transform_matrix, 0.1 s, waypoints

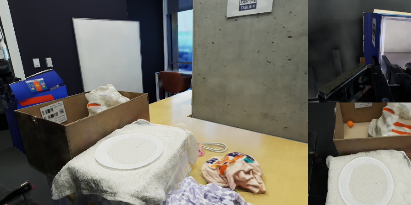R 503 573 297, 3 1 -100, 100 -4 3, 11. Camera 173 -404 481, 81 52 -27, 53 -85 -4
matrix: 0.037 0.999 0.034 0.503 0.999 -0.038 0.009 0.573 0.010 0.033 -0.999 0.297; gripper: 0.011

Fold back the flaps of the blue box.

matrix: 0.031 0.999 -0.028 0.511 0.999 -0.031 0.017 0.588 0.017 -0.029 -0.999 0.267; gripper: 0.000
